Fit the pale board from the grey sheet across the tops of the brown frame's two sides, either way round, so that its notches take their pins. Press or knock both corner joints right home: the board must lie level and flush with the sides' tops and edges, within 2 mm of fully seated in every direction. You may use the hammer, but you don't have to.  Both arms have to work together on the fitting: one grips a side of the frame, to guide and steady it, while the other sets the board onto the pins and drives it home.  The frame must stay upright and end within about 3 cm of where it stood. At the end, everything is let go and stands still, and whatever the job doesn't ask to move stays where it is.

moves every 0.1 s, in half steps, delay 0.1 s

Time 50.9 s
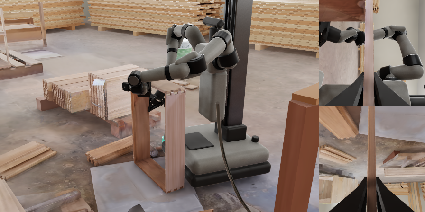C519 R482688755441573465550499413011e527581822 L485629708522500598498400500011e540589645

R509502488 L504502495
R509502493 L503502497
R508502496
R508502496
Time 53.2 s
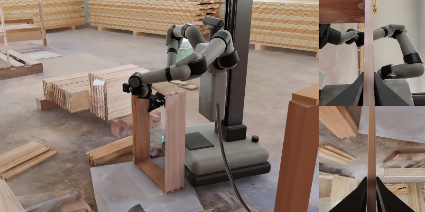C519 R482688753440573467550501413011e526582822 L485630706522498598501400498011e541590644

R507502498 L501518498
R507502498 L501518498
R507502498 L501518498
R504502499 L501518498
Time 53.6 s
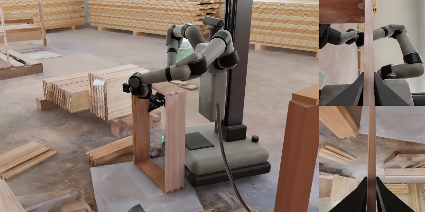C519 R482688753440573467550502413011e526582822 L485630706522498598501400498011e541591644

R504502499 L500518500
R504502499 L502518501
R504502499 L502518501
R504502499 L501518498
R504502499 L501522498
R504502501 L500526500
L502528501494500500490
L502530501494500500490
L502530501494502500490
L501528498
L503528499494502500490
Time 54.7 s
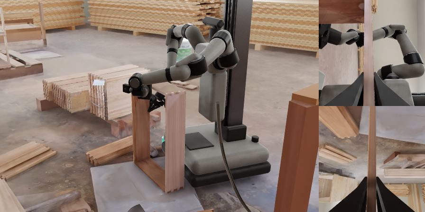C519 R483688754440573467550502413011e526581822 L485631707522498598500400498011e541591644

L503526499493500502490
L503526499493500502490
L501528498493500502490
L501528498493502502490
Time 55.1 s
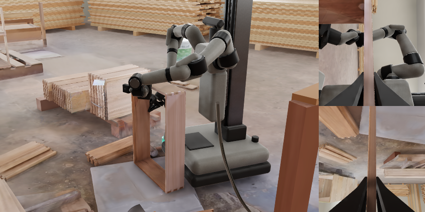C519 R483688754440573467550502413011e526581822 L485631706521498598500400498012e541591644

L503528499493502502490
R500502500500500500526 L502514501497500501526
R500500500500500500526 L500500500500500500526
R498498499497500501521 L501500498501500498521
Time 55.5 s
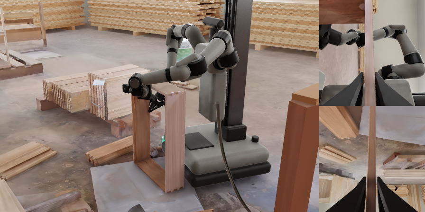C519 R484689754441574468550502414024e526582822 L485631707521498598501400498024e541591644

R481486495496502505500
R486486497496502505500 L491506495498498499500
R489486500496502505500 L481506493496496499500
R499488504 L470506489496492499500
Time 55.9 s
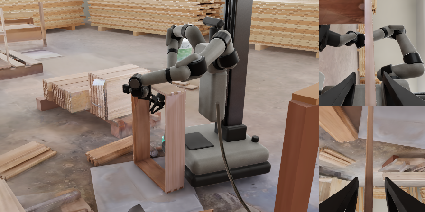C519 R485690754442575468551502414035e526582822 L484631706521497598500400497036e540591644

R505488508 L467506490498492499500
R505490508 L471506492498494499500
R497488503 L483508494
R496488501 L485506495498496499500
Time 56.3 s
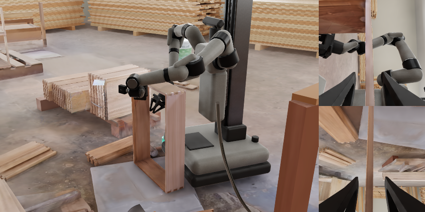C519 R488690756442575468551502414035e528581822 L479631705516498599501400498036e538592646

R496488499 L485506495
R499490502 L483506494498494499500
R497490501 L485508495
R497490501 L483506494499496497500
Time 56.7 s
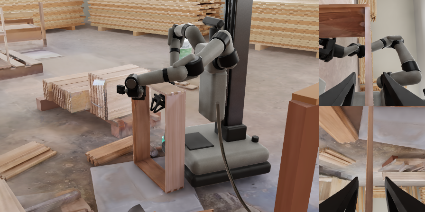C519 R489689757442575467551502414035e528580823 L476631704514497599501400497036e537592647

R497490501 L485508495
R494490500 L492506497
R492490497 L496508499
R491490497 L499506497
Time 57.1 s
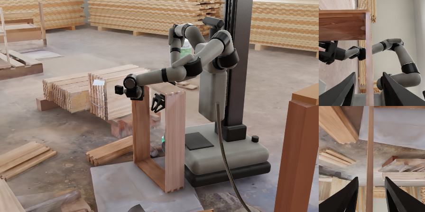C519 R490689757442575467551502414035e529580823 L474631703513497599501400497036e536593648

R491490497 L499506497
R491490497 L499506497
R491490497 L499506497
R492492497 L499506497
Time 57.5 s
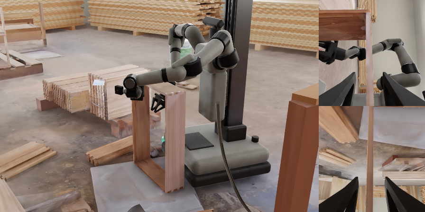C519 R490689757441574467551502414035e529580823 L474631703513498599500400498036e536593648

R492494497
R494496498
R496498499
R496498499
hold
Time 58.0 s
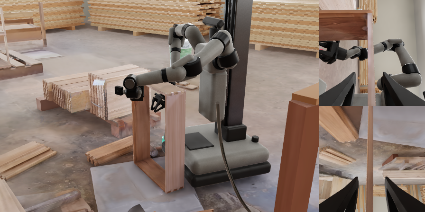C519 R490689757441574467551502414035e529580823 L474632703512498599500400498036e536593648

hold
hold
hold
hold
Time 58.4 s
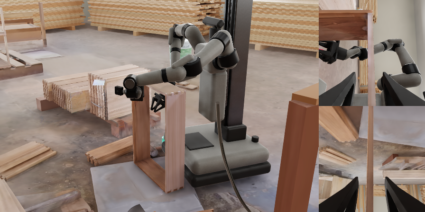C519 R490688757441574467551502414035e529580823 L474632703512498599500400498036e536593648

hold
hold
hold
hold
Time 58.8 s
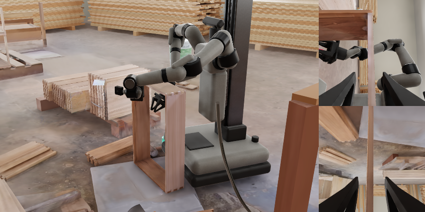C519 R490688757441574467551502414035e529580823 L474632703512498599500400498036e536593648

hold
hold
hold
hold
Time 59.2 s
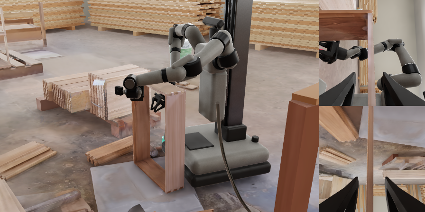C519 R490688757441574467551502414035e529580823 L474632703512498599500400498036e536593648

done
